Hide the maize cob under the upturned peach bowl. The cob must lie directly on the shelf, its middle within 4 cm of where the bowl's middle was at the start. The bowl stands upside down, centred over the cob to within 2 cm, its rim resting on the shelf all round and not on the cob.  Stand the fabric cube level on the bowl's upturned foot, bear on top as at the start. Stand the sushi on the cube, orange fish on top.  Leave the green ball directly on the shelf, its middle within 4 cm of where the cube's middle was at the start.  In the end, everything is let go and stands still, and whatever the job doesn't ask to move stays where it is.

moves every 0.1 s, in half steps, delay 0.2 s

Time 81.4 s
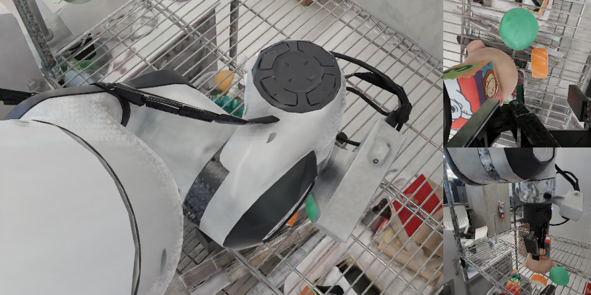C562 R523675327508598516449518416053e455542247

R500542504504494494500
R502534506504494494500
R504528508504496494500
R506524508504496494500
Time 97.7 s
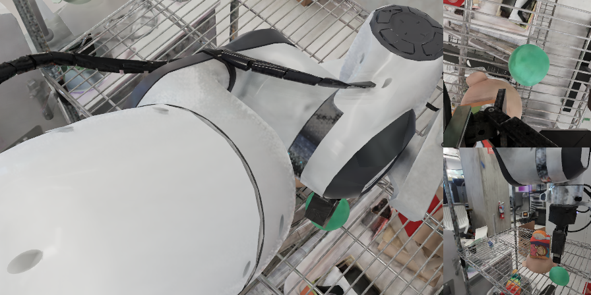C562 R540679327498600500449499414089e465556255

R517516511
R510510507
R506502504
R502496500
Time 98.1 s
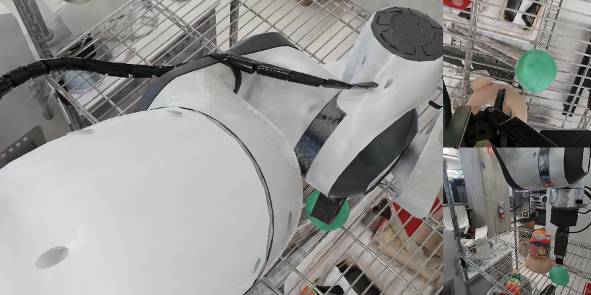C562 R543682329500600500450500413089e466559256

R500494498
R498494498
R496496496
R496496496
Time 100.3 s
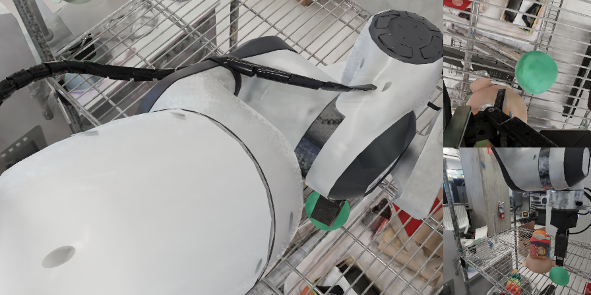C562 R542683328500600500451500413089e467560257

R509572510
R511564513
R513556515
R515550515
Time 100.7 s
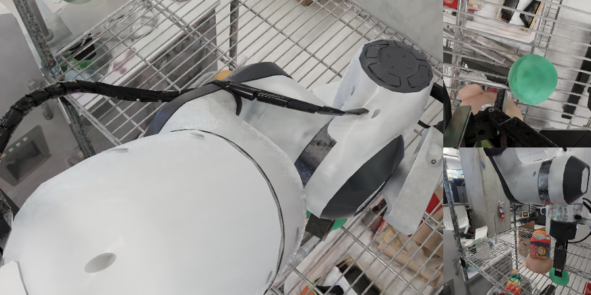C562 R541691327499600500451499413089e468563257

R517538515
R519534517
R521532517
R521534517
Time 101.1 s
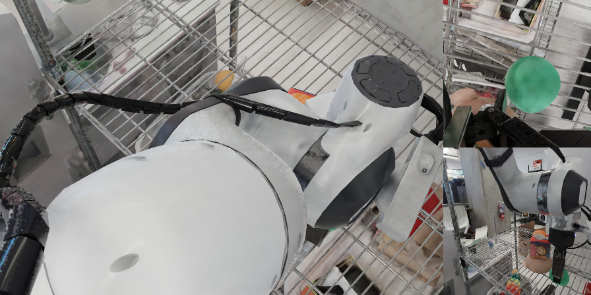C562 R540697327499600500451499413089e469565258

R521538517
R519540515
R519534515
R519528517
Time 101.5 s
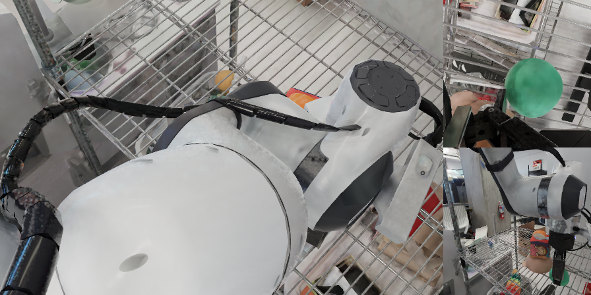C562 R541699327499600500452499412089e470567258

R519522517
R519518517
R519518515
R519518515
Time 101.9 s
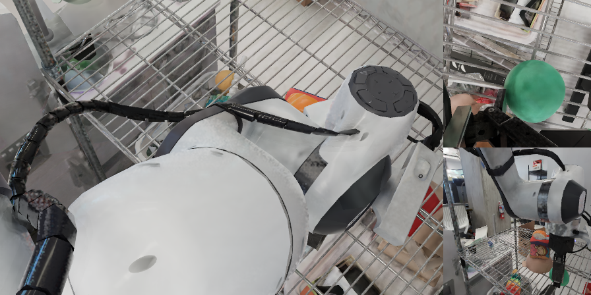C562 R541700327499600500452500412089e471568259

R517518513
R513514511
R508508506
R504502502
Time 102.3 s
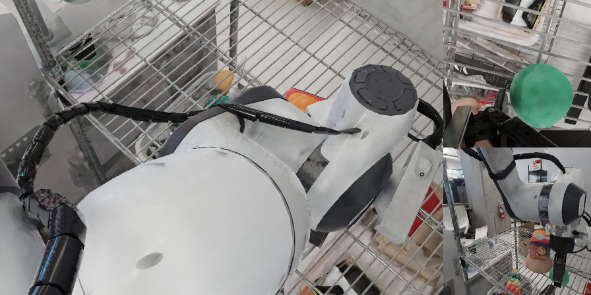C562 R542702328500600500451500413089e471570260

R502496498
R500494498
R498494498
R496496496
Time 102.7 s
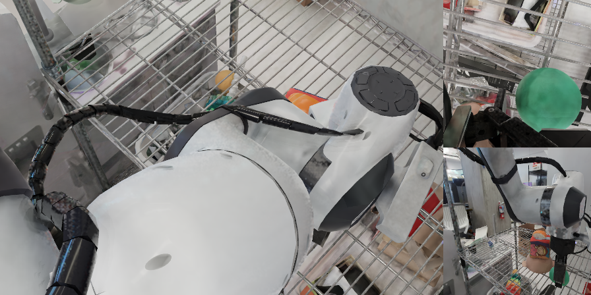C562 R544703329501600500450501413089e472572260

R494496496
R494496496
R494496496
R494496496
R494496496
R494496496
R494496496
R494496496
R496496496
R498496498
hold
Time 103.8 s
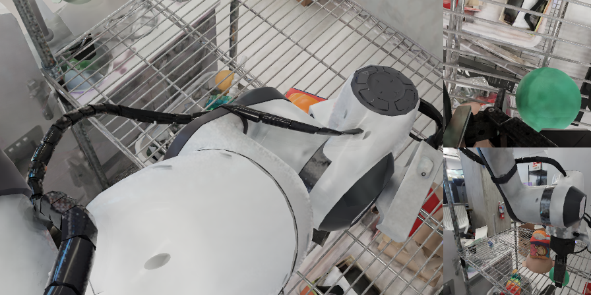C562 R543703329500600500450500413089e471571260

hold
hold
hold
hold
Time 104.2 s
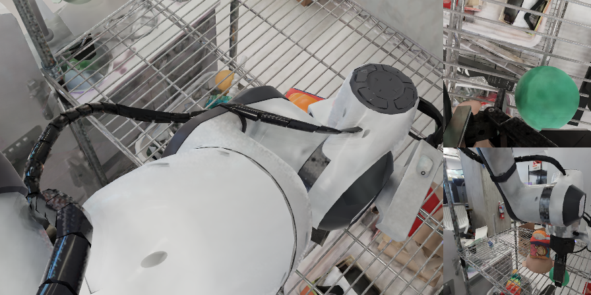C562 R543702329501600500451500413089e471571260

R500502498500500502460
R500502498500500502460
R500502500500500502460
R498502500500500502460
R498502502500500502460
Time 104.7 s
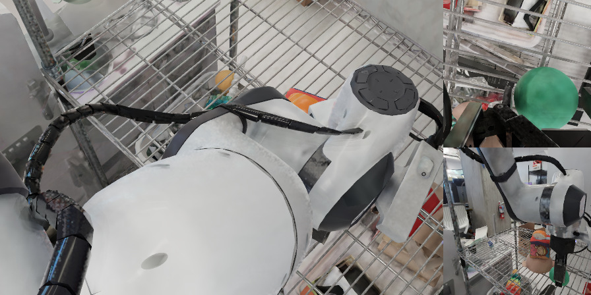C562 R543702328501600500450500413068e471571260

R498502502500500502460
R498502502500500502460
R498500502500500502460
R498500504500500502460
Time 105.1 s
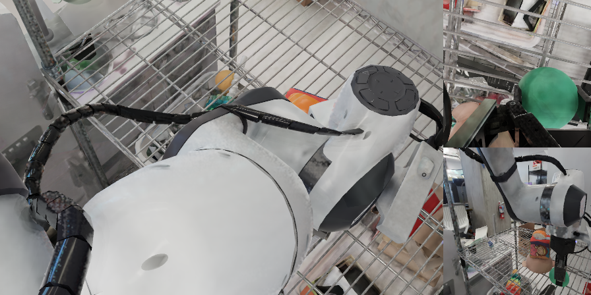C562 R543702328500600500450500413058e471571260

R500500504
R500500504
R502500504
R502500504
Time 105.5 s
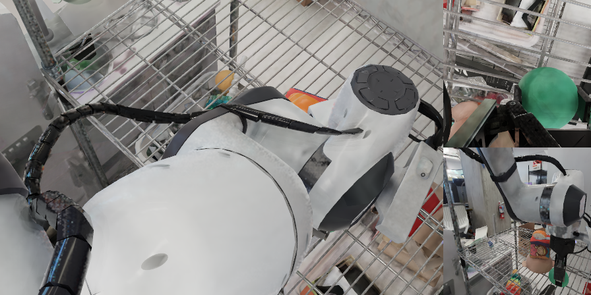C562 R543703328500600499450499413058e471571260

R502482504
R504466504
R504428502
R502394498
R500362496
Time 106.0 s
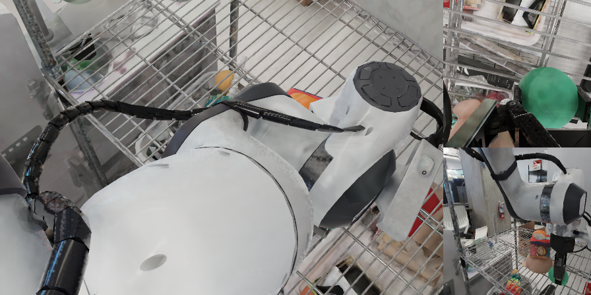C562 R543700329499600500450500414058e471569259

R496344492
R489340489
R485342485
R474350493
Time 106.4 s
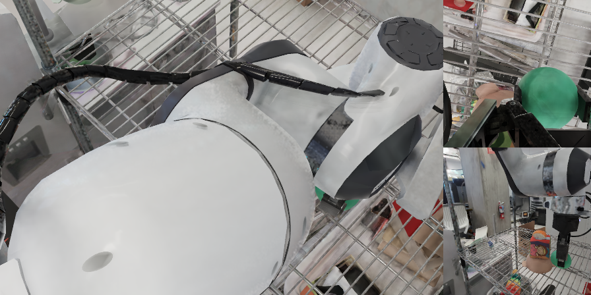C562 R545680331499600501449500414058e467561257

R464358506
R451392527
R442422543
R439450551
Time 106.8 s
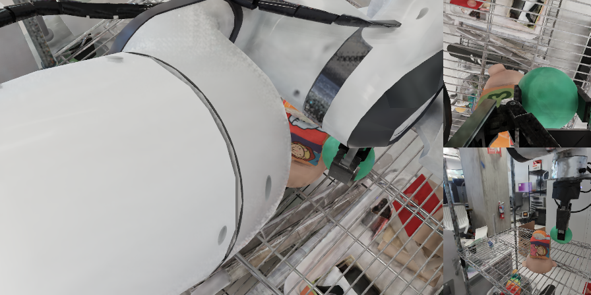C562 R542658334499600501449500414058e461551256

R437476559
R437490563
R439496565
R442498567
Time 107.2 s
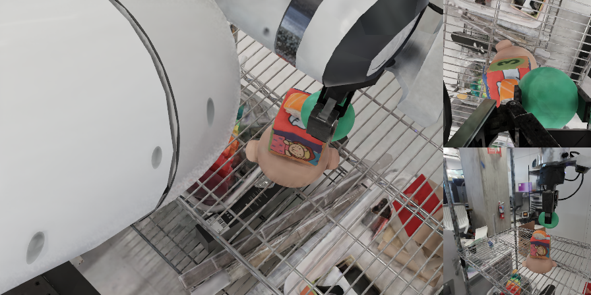C562 R533651344498600501452500412058e457548259

R444498569
R446498571
R450498573
R452498577
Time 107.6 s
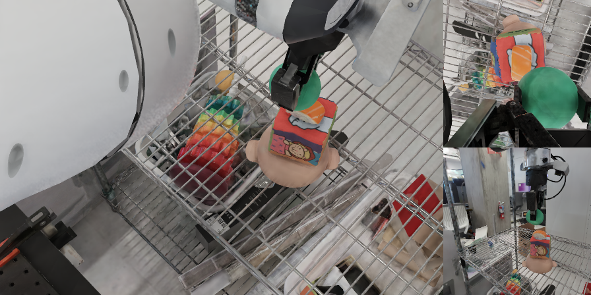C562 R523651355498600501452500412058e454548264

R456500578
R458504582
R460508584
R462512584498504496490
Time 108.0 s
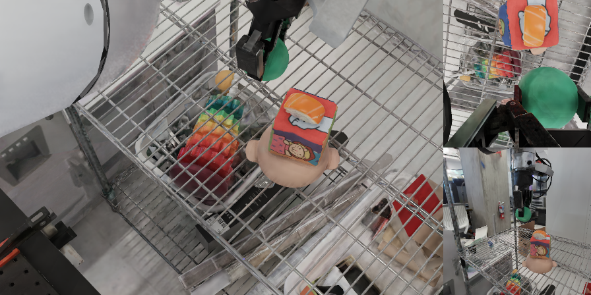C562 R513650366498600500452499412058e452549269

R466528582498504494490
R472544578498504494490
R478556571498504492490
R491576557498504492490
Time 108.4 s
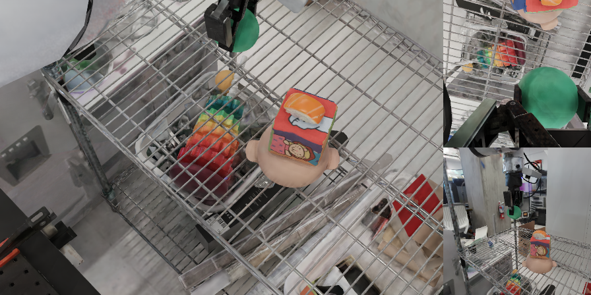C562 R504652378497600501452499412058e451552275

R502590544498504492490
R512600535500504492490
R522606529501504490490
R525610523501504490490
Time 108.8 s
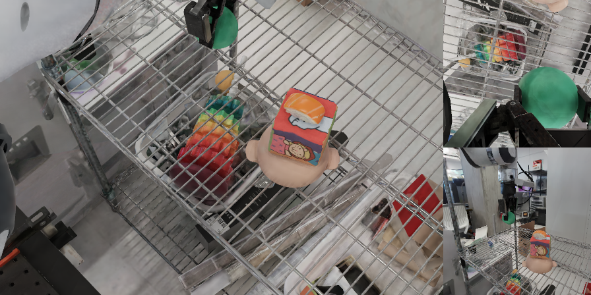C562 R498662383495600499452497412058e451558281

R527610521501502490490
R527608519503502490490
R525608519503502490490
R525602519503502488490
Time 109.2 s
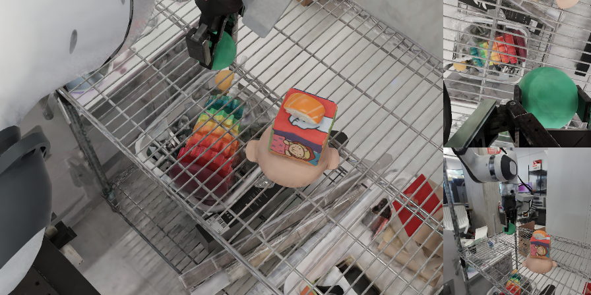C562 R499677384495600498451496413058e454566284

R523576519503502488490
R523566519501502488490
R523556519501502488490
R523552517501502488490
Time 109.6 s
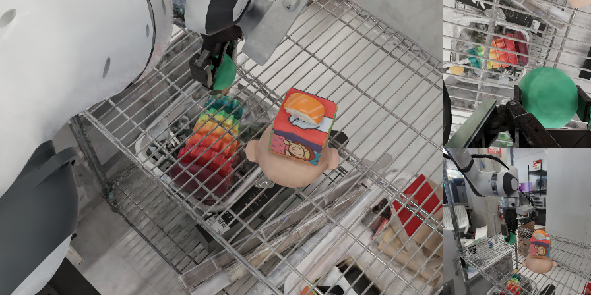C562 R499690384495600499451496413058e455572287

R523550517503502488490
R523546515503502490490
R523540515503500490490
R523534515501500488490
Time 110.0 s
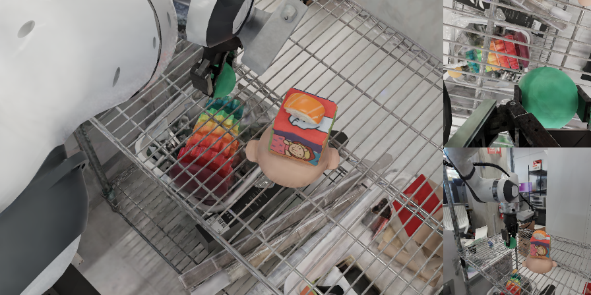C562 R499696384495600499451496413058e456576288

R521532515501500488490
R521528515501500488490
R519528515503500488490
R521528513503500488490
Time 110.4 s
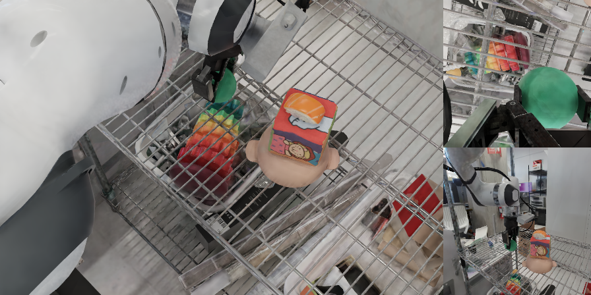C562 R499699384495600498451496413058e456578289

R521524513503500488490
R521520511501500490490
R521514513501500490490
R521512513501500490490
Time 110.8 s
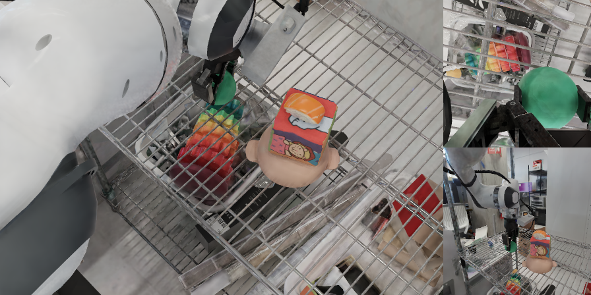C562 R499701384495600499451497413058e456580289

R519512511501500490490
R517512511501500490490
R515512509501500490490
R508510508502500494490
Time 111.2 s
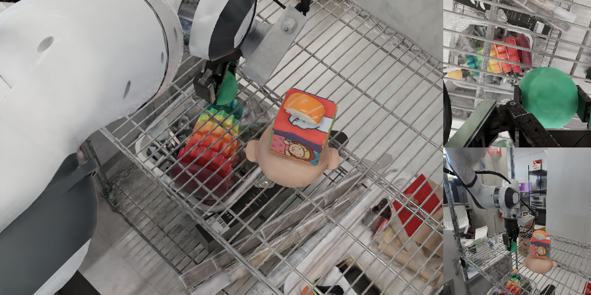C562 R500701385497600499451498413058e456580289

R506506504
R504502502
hold
hold
